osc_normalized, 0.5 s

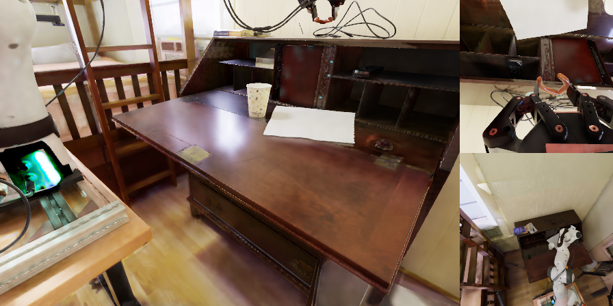R 705 -339 315, 63 0 -78, -3 100 -3, 53. Camera -34 -640 281, 65 59 -48, 67 -74 -1

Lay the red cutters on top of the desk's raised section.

[0.243, 0.264, 0.018, -0.003, -0.020, -0.031, 0.70]
